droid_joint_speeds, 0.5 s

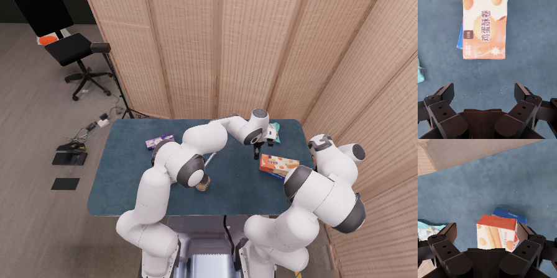R joints -33 1 -6 -136 31 145 -11, 444 -556 188, 33 11 -94, -94 13 -31, 85. L joints -21 32 -26 -94 7 128 6, 499 -245 188, -2 -16 -99, -99 14 0, 85. Camera -160 18 1243, 57 1 -82, 6 -100 2

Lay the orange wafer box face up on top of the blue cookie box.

done
